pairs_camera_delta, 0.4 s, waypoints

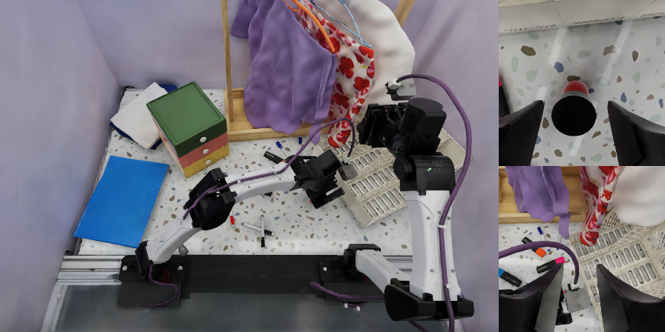R 302 -106 751, -9 -58 81, 100 -6 7, 40. L 230 91 987, 53 24 82, 35 81 -46, 73. Camera 968, 0 -49 -87

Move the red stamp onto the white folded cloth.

R: position x=+0 y=+0 z=+0 grip=+1 | L: position x=+0 y=+0 z=+0 grip=-73
